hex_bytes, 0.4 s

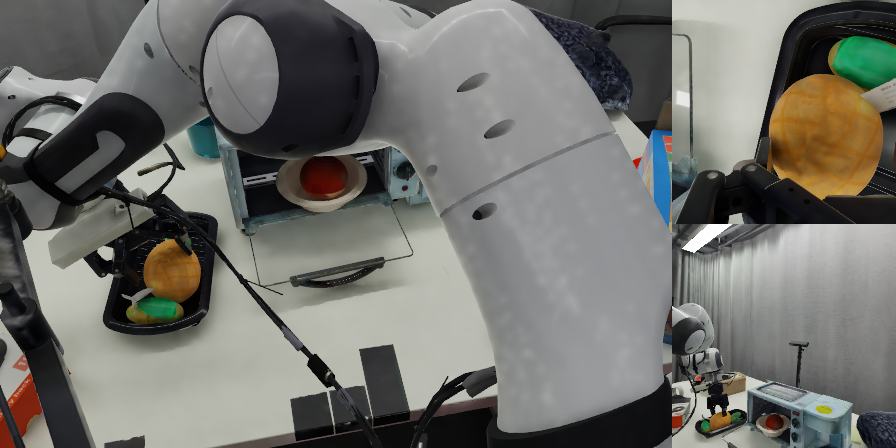R -282 666 615, 35 94 3, -89 34 -31, 88. Camera 722, -3 69 72, 100 4 0

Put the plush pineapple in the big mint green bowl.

8038008C080080080000C
